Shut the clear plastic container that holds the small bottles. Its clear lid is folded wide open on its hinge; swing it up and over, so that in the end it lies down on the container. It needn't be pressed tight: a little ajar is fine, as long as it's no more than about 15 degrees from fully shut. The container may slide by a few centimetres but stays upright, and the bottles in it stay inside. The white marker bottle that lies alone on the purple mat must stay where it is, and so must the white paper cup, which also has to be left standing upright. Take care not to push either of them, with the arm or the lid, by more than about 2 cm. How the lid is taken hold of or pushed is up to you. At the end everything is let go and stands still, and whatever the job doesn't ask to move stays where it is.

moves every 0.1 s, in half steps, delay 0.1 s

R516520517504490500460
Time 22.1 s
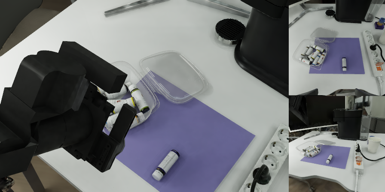C554 R484635331547567558578499438074

R530540533508480499460
R535566539507472501460
R528608538496466511463
R524624540495464513484
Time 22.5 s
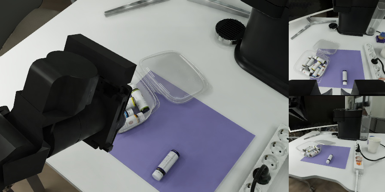C554 R492635338546556569583500444000

R522616540498462510500
R520610539500460509500
R520610539500460509500
R517610538500462511500
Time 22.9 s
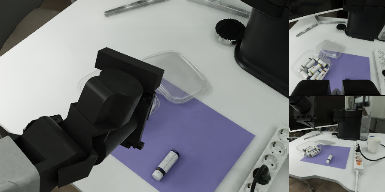C554 R500645347535552578591501459000

R516614537500462511500
R516610537502460510500
R518606536504462509500
R521596539505462507500
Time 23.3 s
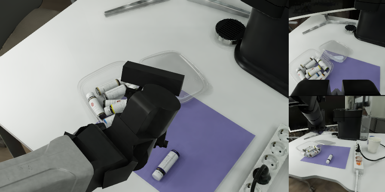C554 R506659353520550584597504474000

R527580545508462503500
R533566549511462500500
R534566548513462499500
R534572546513462501500
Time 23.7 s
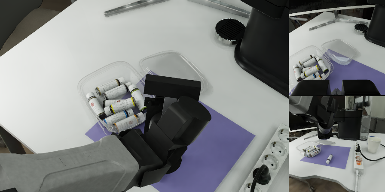C554 R512669361505545589599505491000

R532576543513464501500
R529578542512464501500
R529578542512464501500
R528574538512466501500
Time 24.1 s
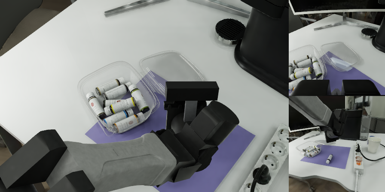C554 R520678369491539592600504508000

R515560524510474502500
R509556516508478503500
R508552514506480504500
R511554515505482502500
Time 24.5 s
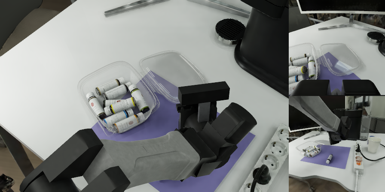C554 R524682374482535592598503519000

R507558510503484503500
R504556505502486505500
R503552503502488505500
R503548501502490504500
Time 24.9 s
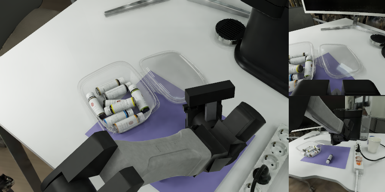C554 R526686377475531591596501526000

R503548501500492504500
R503550501501492506500
R502552499501492506500
R496550495499494507500
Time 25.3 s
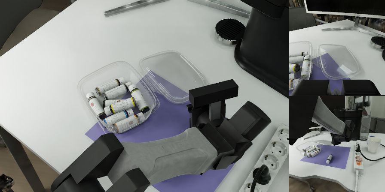C554 R528687379472530591595499530000

R494548492497496508500
R494542492497498508500
R494540492496498506500
R494542492497498508500
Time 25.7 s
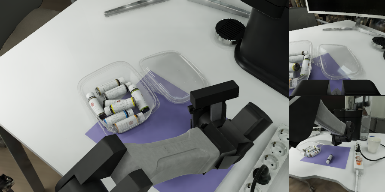C554 R528688379471529591595499531000

R494542492497498508500
R494538492496500506500
R497526493
R496510495
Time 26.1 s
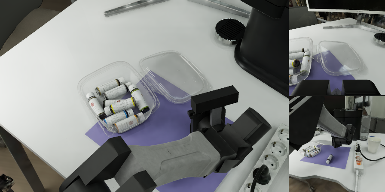C554 R528692378470530591595502531000

R497506497
R497506497
R497506497
R497506497
R497506497
R497504497
hold
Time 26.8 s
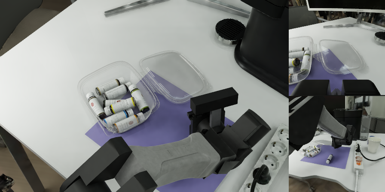C554 R527693378469530590595503531000

hold
R503496501
R503496501
R503496501
R503496501
R503496501
R503496501
R503496501
R503496501
R501516506
R500534509
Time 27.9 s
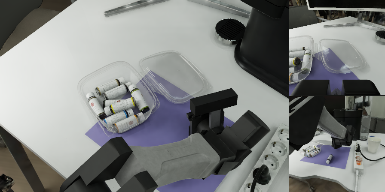C554 R527693378470530591595501531000

R493544518
R485556526494500507500
R481554530492502512500
R479536542495500509500
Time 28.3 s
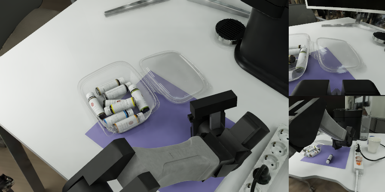C554 R529697379471529591595499531000

R483512540
R486496541
R490496537
R491500535
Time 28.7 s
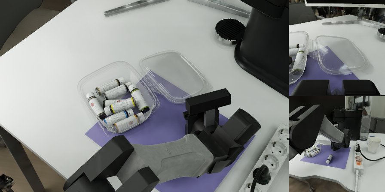C554 R526699384470530591595501531000

R491506528
R488508527
R486508528500500504500
R487506530
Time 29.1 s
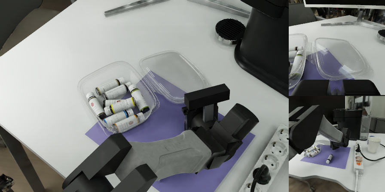C554 R526699386471529591595501530000

R484508529
R485510524
R489508520
R492508517
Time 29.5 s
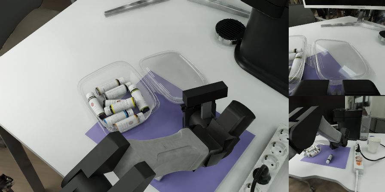C554 R525699388470529591595502530000

R495506518
R494506516
R494506516
R492506512
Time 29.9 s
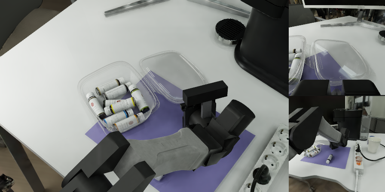C554 R525699388471529591595502530000

R495504509
R498500505
hold
hold
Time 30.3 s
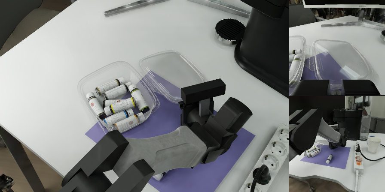C554 R524700390470529591595503531000

R505486502504500500500
R511472506
R513456510510500502500
R513444510513498505500
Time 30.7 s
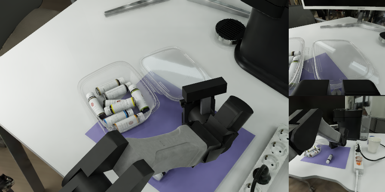C554 R525697391471528592595501530000

R507434506517498510500
R505424502520496511500
R492418492513496514500
R482412484506496515500
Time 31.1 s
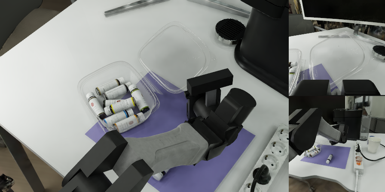C554 R527689395471518594595499530000

R473396475505496511500
R467370471506496504500
R454366461507496497500
R440378452507496495500
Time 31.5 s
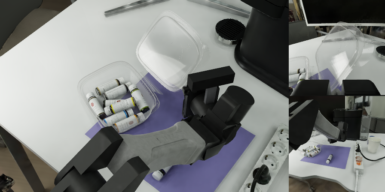C554 R522681391470518594595506530000

R448408457505496496500
R442446453500496496500
R433474449498498495500
R439482455497498493500
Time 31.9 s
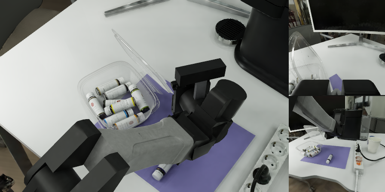C554 R514674384469519593595507530000

R445486465497498488500
R451484474498498486500
R451488474496498486500
R462486478497498488500
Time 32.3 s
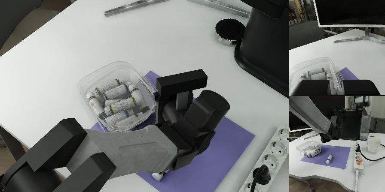C554 R506677380469523592595508530000

R470490483499500487500
R477490484499500487500
R478490486500500489500
R482486488501498488500
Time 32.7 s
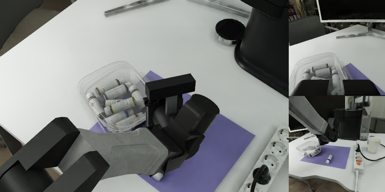C554 R503681379469527591595507530000

R482484488502498490500
R482482488502498490500
R480484489500498491500
R480484489500498491500
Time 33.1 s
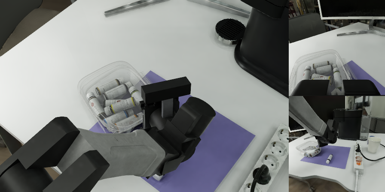C554 R502682378469528591595506530000

R482484488501498493500
R482484488501498493500
R484482488
R484482488
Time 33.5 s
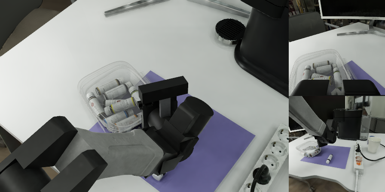C554 R501683378470528591595504530000

R484482488
R484482489
R489482494
R495482498
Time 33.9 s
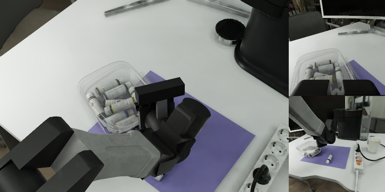C554 R499682377470529591595504531000

R499486498
R501494497
hold
R499504498
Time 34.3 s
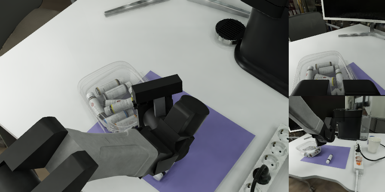C554 R499680377470528591595502531000

hold
hold
R506476480499500503540
R513450461499500503540
R525424443503500497540
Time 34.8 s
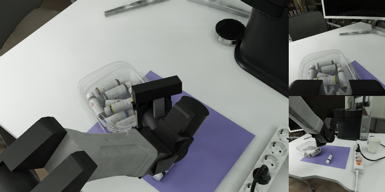C554 R498680375468531590595506531020

R541406429509500491540
R542420438513498490527
R535442456514496487515
R526460475512496488500
